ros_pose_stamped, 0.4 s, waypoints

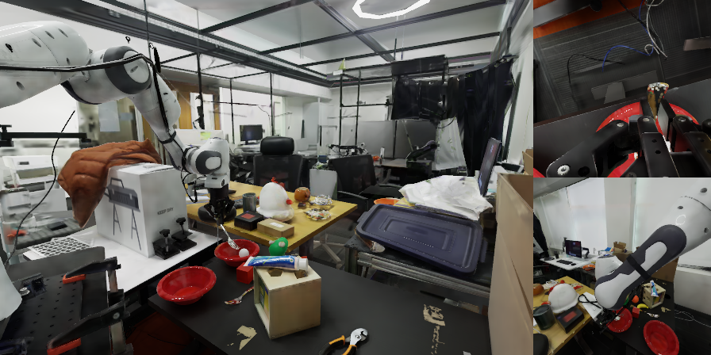R 608 387 138, 0 8 -100, 100 7 0, 13. Camera 205 -571 519, 55 82 -19, 83 -56 -2
pose: {position: {x: 0.6080, y: 0.3866, z: 0.1375}, orientation: {x: -0.681, y: -0.731, z: -0.029, w: 0.028}}
gripper: {position: 0.0128}

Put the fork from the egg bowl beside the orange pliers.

pose: {position: {x: 0.6029, y: 0.3001, z: 0.1885}, orientation: {x: -0.620, y: -0.783, z: -0.043, w: 0.003}}
gripper: {position: 0.0002}
